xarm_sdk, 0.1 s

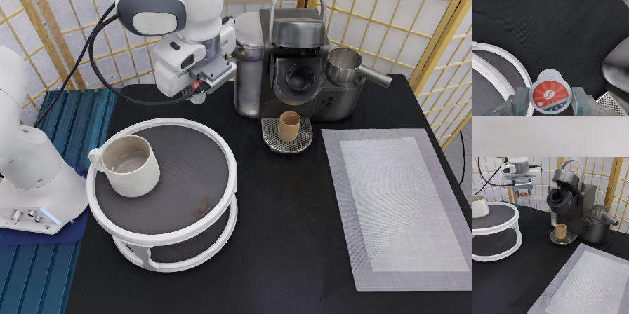R 357 154 232, -8 11 -99, 71 70 2, 49. Camera 408 -444 785, 3 58 -81, 100 -5 0
arm.set_servo_cartesian([356.6, 154.4, 231.8, 178.6, -7.7, 134.9])
arm.set_gripper_position(565)

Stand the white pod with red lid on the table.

arm.set_servo_cartesian([338.8, 182.5, 218.5, 177.9, -4.1, 138.6])
arm.set_gripper_position(554)
